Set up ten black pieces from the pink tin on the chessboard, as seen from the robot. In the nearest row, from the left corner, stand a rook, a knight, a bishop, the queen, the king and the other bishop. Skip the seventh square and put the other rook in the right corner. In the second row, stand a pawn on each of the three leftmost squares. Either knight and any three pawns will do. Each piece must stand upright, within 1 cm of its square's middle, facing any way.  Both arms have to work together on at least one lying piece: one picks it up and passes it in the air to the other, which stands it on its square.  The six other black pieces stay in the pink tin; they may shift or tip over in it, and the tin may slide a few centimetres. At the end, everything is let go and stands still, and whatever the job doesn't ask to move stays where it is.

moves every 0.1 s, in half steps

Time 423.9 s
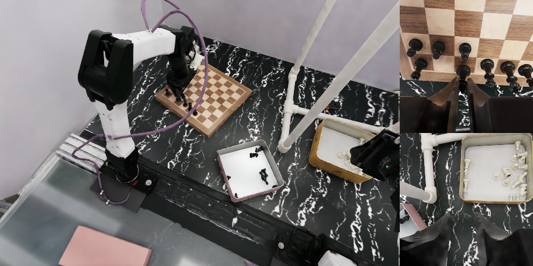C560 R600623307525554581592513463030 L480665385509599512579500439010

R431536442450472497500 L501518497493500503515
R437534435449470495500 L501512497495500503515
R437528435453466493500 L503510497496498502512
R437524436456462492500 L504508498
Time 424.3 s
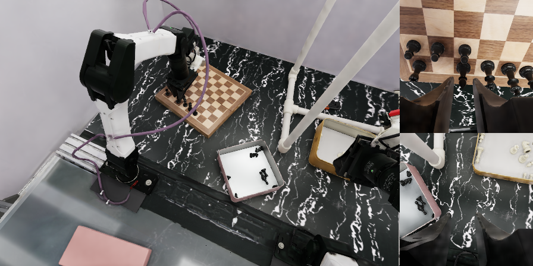C560 R589627301512569572597506478030 L480665385509599511579500439024

R433518445465458490500 L502508499
R430514453471454489500 L502508499
R429510467480452490500 L503490501502500499500
R432506476487452491500 L504468505508500494500
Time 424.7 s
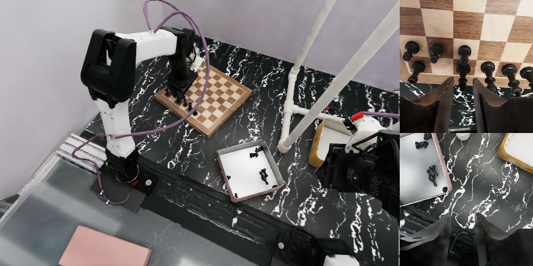C560 R578628296498576565600502500030 L480666384508599510579500439024

R445504486490456489500 L509436500507500492500
R455502492491458486500 L515408495507502490500
R470500496494468487500 L517398494505502491500
R478502504493468485500 L537408474498506486500
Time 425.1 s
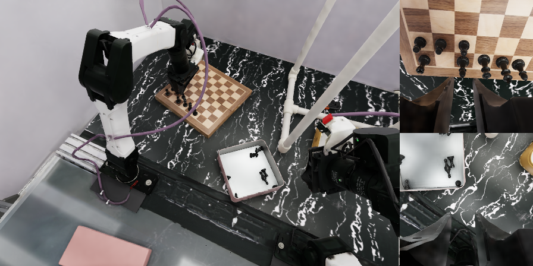C560 R568630295486579560597499523030 L482659386511599512579499438024

R483502510494468483500 L552432450486510480500
R484502514493468481500 L564450433481514478500
R484504518495466480509 L572454427477514473500
R487504524495464480509 L575454430478514471500
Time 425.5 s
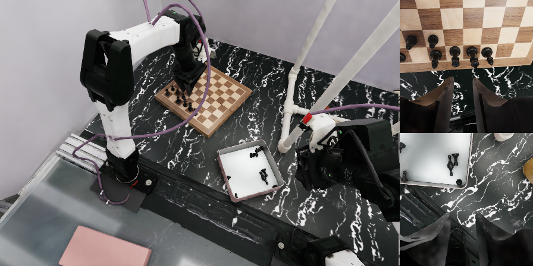C560 R565632297483583552592494539035 L491653379521598504574487434024

R490502527497466479507 L575454434478514471500
R488500532500464480500 L577456433478514471500
R485500534500462480500 L579456433477514469500
R484502532501464482500 L578460435475514470500
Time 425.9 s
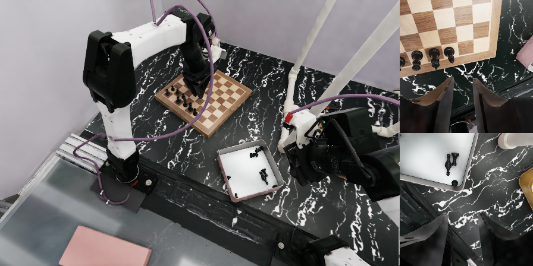C560 R564635300483587546584488553038 L502648371533594493566471430024

R483504534501462482500 L580462434475514470500
R482506533501462482500 L582462434473516471500
R482506533501462482500 L580466434473516471500
R477510537498456481500 L557472452479510479500
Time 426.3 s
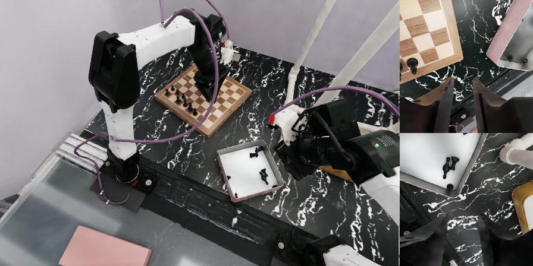C560 R561638305482590541572484567038 L513645362544588481556457429024

R475514540497452479500 L532480470485504487500
R470520545497448479500 L517482485491502491500
R467526544497444479500 L511486490495500494500
R467528542495444480500 L510486493496500495500
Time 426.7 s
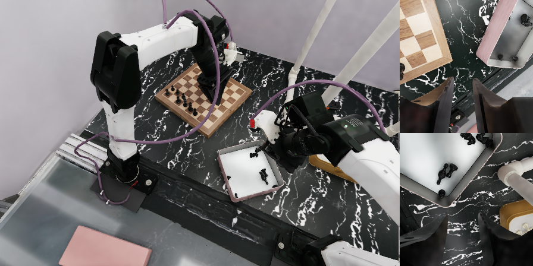C560 R558643310483593532554481582038 L515644360546586477554452431024

R465528543496442482500 L508488494496500495500
R462530542496442482500 L506490495
R460534538497440484500 L504494494
R457536535495440485500 L500498496
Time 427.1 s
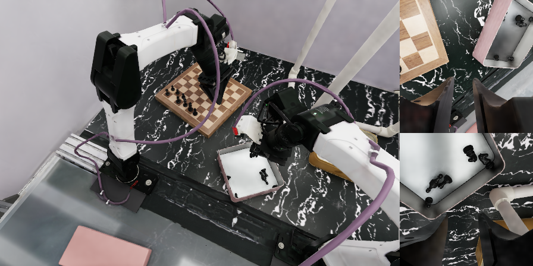C560 R553649316484596524529481594038 L516642360548584476553450431024

R456540534493440485500
R455544532491440486500
R454546528492440488500
R466532516495454494500
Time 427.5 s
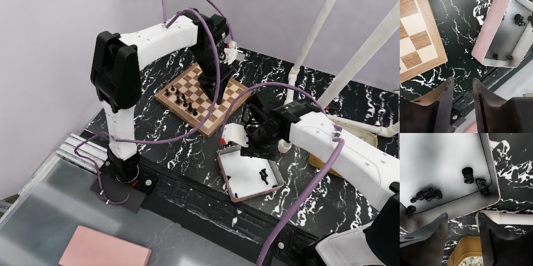C560 R548657321486598516502484599038 L516642360548584475553450432024

R474530510497468497500
R481530507498480501500
R485536505496484500500
R488544497493488499500
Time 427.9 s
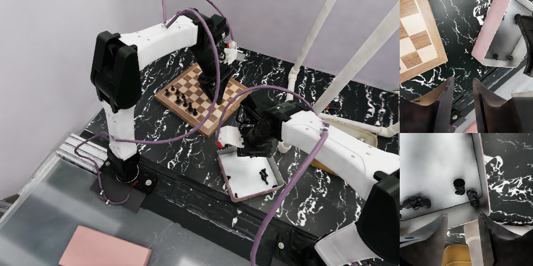C560 R546661325486598517494482598038 L516642360548584475553450432024

R490544489491488500500
R492540484491490500500
R492534484491490500500
R492534484491492500500
